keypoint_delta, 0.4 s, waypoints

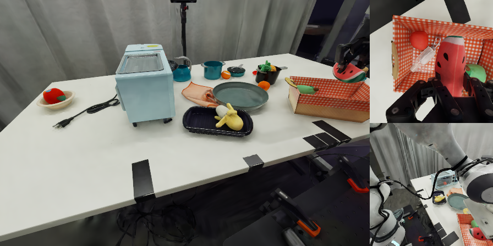R 575 215 535, 0 100 1, -98 0 20, 39. Camera 375, -2 62 78, 100 3 0

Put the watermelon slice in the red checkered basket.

R502565505461499507538500491
